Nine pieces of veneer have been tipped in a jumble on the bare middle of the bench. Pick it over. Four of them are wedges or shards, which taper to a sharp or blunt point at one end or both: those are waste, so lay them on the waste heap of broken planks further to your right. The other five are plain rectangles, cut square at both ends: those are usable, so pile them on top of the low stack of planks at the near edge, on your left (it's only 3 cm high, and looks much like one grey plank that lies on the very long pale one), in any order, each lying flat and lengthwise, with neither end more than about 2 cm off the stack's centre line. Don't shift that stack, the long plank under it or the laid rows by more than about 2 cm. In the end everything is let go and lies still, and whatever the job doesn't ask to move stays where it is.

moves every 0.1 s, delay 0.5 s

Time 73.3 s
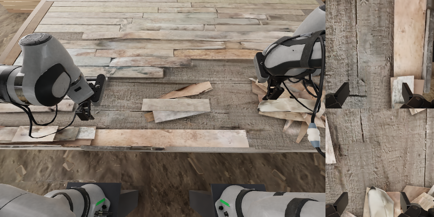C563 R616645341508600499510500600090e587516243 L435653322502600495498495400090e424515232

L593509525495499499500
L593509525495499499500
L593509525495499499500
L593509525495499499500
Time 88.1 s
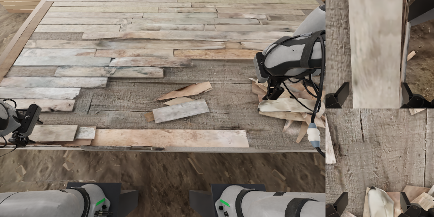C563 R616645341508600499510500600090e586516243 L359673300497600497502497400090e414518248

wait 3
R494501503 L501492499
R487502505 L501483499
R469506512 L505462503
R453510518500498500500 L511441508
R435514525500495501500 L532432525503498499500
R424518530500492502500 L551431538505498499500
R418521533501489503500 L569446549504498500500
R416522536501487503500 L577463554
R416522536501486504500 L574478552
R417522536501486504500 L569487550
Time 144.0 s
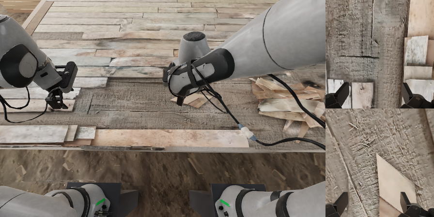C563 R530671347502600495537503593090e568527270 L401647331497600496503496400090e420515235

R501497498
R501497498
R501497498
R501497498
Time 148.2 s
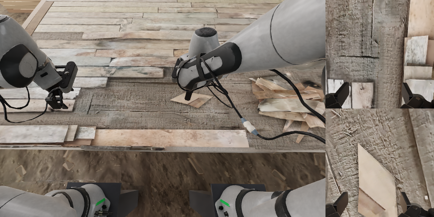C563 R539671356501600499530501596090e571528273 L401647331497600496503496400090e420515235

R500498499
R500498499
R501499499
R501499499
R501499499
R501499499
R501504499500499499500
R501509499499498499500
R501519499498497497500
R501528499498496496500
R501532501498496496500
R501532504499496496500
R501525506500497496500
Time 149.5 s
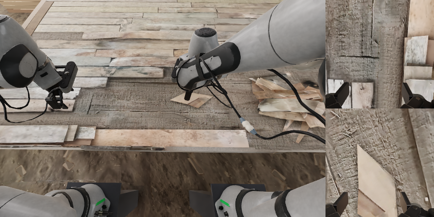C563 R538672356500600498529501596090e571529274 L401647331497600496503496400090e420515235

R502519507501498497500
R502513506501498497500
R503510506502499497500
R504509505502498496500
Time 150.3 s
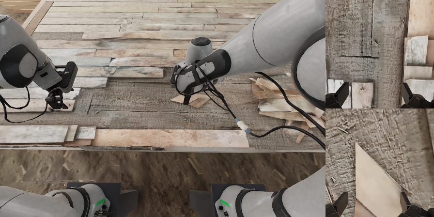C563 R538682354501600495527505596090e570533280 L401647331497600496503496400090e420515235

R503507504501499497500
R503506504501499497500
R503506504502499497500
R503506504502499497500
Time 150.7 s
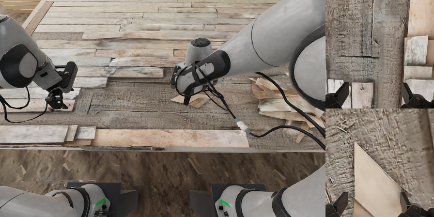C563 R538683355501600495526504596090e569534280 L401647331497600496503496400090e420515235

R503506504501499497500
R503506503501500497500
R501504502
R500502502501501498478
R499500501500501499479
R500499501500501500479
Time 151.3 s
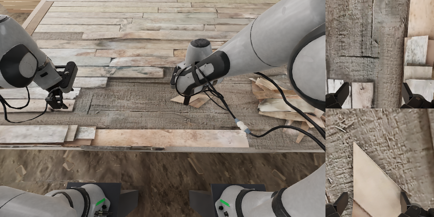C563 R539684355502600496525504597090e569534281 L401647331497600496503496400090e420515235

R500502495499500500488
R501501495499500500488
R501501496499500500488
R501501496
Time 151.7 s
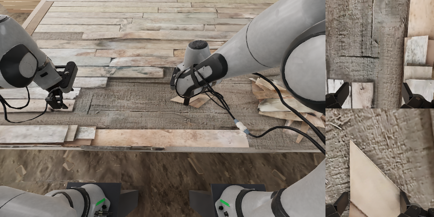C563 R539684357504600497525502597081e568535282 L401647331497600496503496400090e420515235

R501501496
R501501496
R501501496
R501494496
R501488496
R501476496
R501464496
R500461496
R500461495
R499470494
R500479493
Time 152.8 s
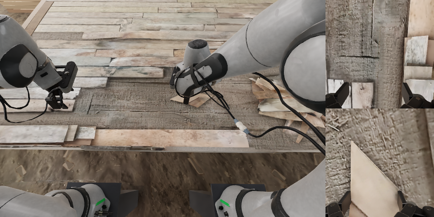C563 R539684357504600497525502597081e568534281 L401647331497600496503497400090e420515235

R500486492
R500489491
R500489491
R500489491
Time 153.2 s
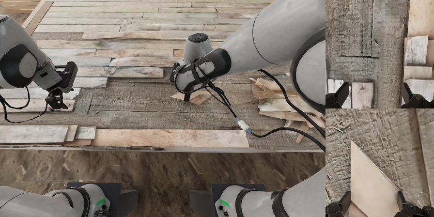C563 R539677358506600498525501597081e569532278 L401647331497600496503497400090e420515235

R500490492
R500491494
R501494496
R501497498
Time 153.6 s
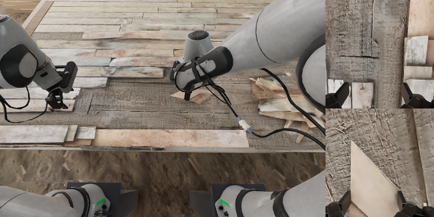C563 R539676358506600497525501597081e569531277 L401647331497600496503497400090e420515235

hold
R500502501
R499503501
R499502502
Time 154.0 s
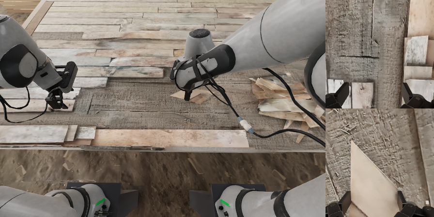C563 R539673356505600496526502597081e570530275 L401647331497600496503497400090e420515235

R499502502
R499502502
R499502502
R499502502
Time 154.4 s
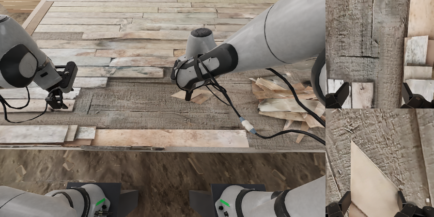C563 R539673355504600496525503597081e570529274 L401647331497600496503497400090e420515235

R499502502
R499502502
R499502502
R499502502
R499502502
R499502502
R499502502
R499502502
R499501503
R499500502
R499492502
R499483501
R508465499
R517448496
R546445491500498499490
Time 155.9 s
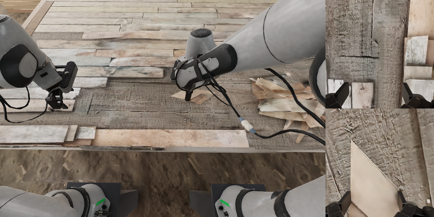C563 R539673355504600496525503597081e570529275 L401647331497600496503497400090e420515235

R570448487500496499490
R590464482500494499490
R600479477500494498490
R601490475500493498490
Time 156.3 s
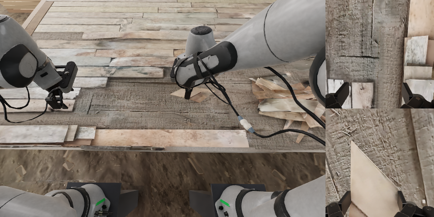C563 R539669358503600496525503597081e571528273 L401647331497600496503497400090e420515235

R597494476500492499490
R594495479501491499490
R592494481502490499490
R591493482502490499490
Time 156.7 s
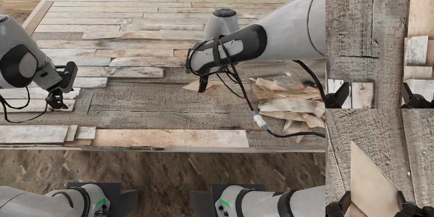C563 R557658359504600497521502598081e576524266 L401647331497600496503497400090e420515235

R591492482502490499490
R590492482502491499490
R590492483502491499490
R589493485502492499490
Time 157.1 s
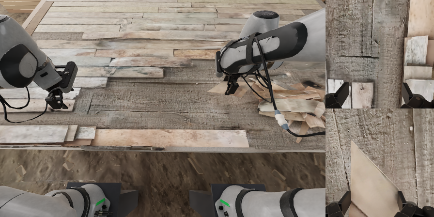C563 R591658355505600497511503599081e583521261 L401647331497600496503497400090e420515235

R589494489501492499490
R588499492501494499490
R588504495500495500490
R577519497500497500490
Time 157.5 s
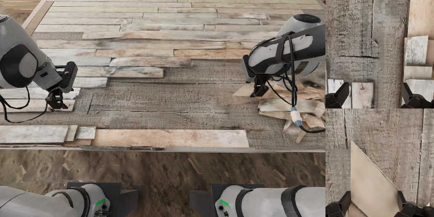C563 R620658351505600499501501600081e589521260 L401647331497600496503497400090e420515235

R566531499
R543540501
R524545503
R510537504
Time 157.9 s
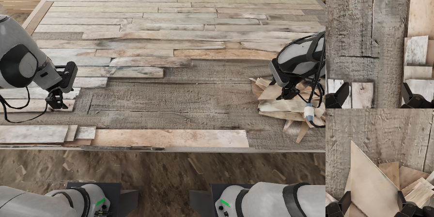C563 R647656347506600501494500600081e596523261 L401647331497600496503497400090e420515235

R503527504
R501514503
R501506502
R500501502
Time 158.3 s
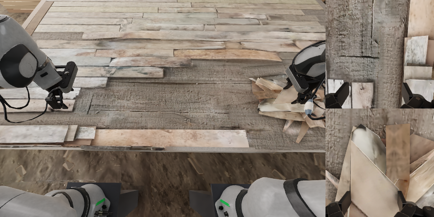C563 R663665346506600501492500600081e603528268 L401647331497600496503497400090e420515235

R500500501
R500501501
hold
hold
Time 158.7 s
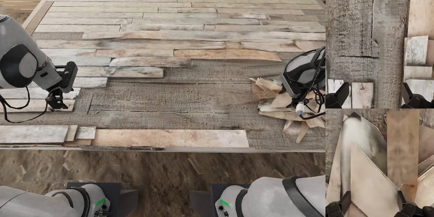C563 R664673346506600500492501600081e606532273 L401647331497600496503497400090e420515235

hold
hold
hold
R500500500500500500514
R500500500500500500509
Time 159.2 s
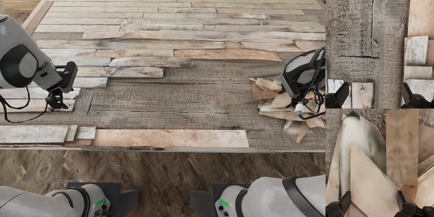C563 R664674347506600500492500600081e606533273 L401647331497600496503497400090e420515235

R500500499500500500509
hold
hold
hold
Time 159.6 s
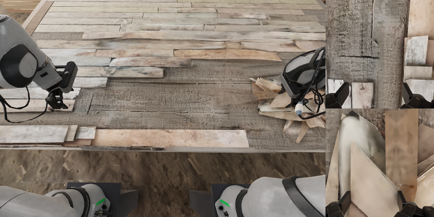C563 R664674347506600500492500600081e606533273 L401647331497600496503497400090e420515235

hold
hold
hold
hold
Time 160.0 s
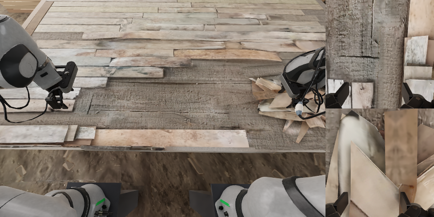C563 R664674347506600501492500600090e606532273 L401647331497600496503496400090e420515235

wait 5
R499493500
R500487500
R500468499
R499449498
R498427490
R498411483
R498409475
R498415469
R498431466
R498446466497499498500
R498464470497499498500
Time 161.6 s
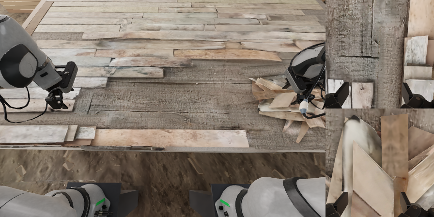C563 R665660348506600502492499600090e603528267 L401647331497600496503496400090e420515235

R499475475497500498500
R499485481497500498500
R500491484497500499500
R501494486497500499500
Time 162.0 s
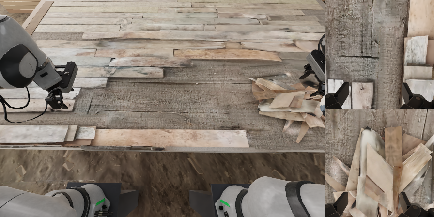C563 R664638343505600503492497600090e597521255 L401647331497600496503496400090e420515235

R501494487497500499500
R501494487497500498500
R501494488497500498500
R500494490
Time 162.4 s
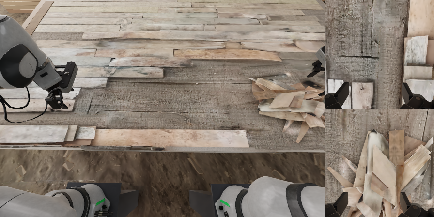C563 R664633340505600503492497600090e595519250 L401647331497600496503496400090e420515235

R499495493
R498496496
R498498499
R498500501
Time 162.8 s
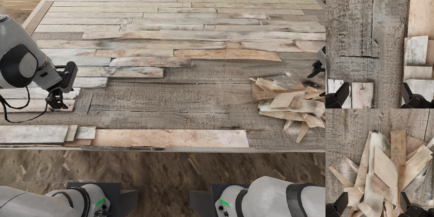C563 R664633339505600501492499600090e595518249 L401647331497600496503496400090e420515235

R499501502
R500502502
R501501502
R502501501
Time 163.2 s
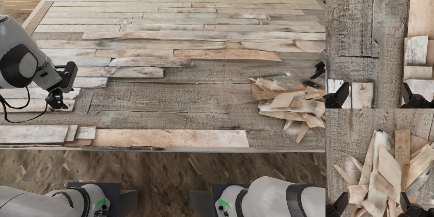C563 R664631336506600500491500600090e594518247 L401647331497600496503496400090e420515235

R502501501
R501501501
R501501502
R501501502
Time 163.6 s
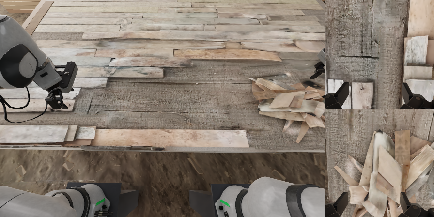C563 R664631336506600500492500600090e594518247 L401647331497600496503496400090e420515235

R501501502
R501501502
R501501502
R501501502
R501501502
R501501502
R501501502
R501501502
R501501502
R501501502
R501501502
R501500502
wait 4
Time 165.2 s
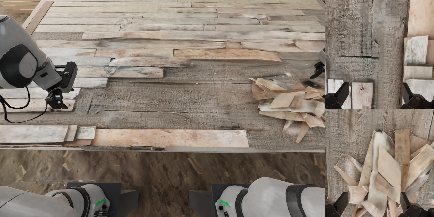C563 R664631337506600500492500600090e594518248 L401647331497600496503496400090e420515235

done
